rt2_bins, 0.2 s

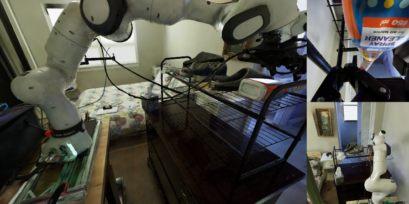R 856 -228 392, 60 1 -80, 0 100 1, 70. Camera 273 -552 528, 20 88 -43, 97 -25 -5

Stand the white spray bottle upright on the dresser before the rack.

0 135 128 121 128 125 128 50
